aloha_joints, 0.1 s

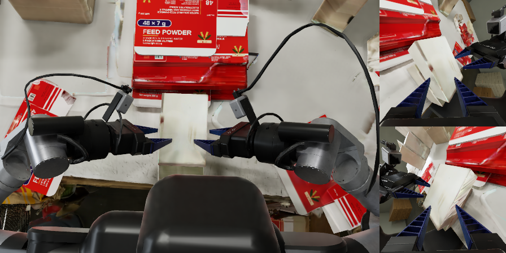R joints -18 -59 12 -142 -85 61 -57, 264 -38 164, 21 79 -58, 48 -60 -64, 65. L joints -7 63 -4 -142 90 59 65, 263 70 162, 22 -78 -58, -47 -61 64, 64. Camera 137 -4 992, 18 1 -98, 3 -100 0
[-0.126, 1.103, -0.068, -2.480, 1.569, 1.021, 1.126, 0.62, -0.316, -1.033, 0.216, -2.487, -1.476, 1.073, -1.000, 0.63]

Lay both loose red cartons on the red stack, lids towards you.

[-0.112, 1.115, -0.042, -2.480, 1.593, 1.024, 1.127, 0.62, -0.288, -1.045, 0.187, -2.485, -1.506, 1.068, -1.018, 0.62]
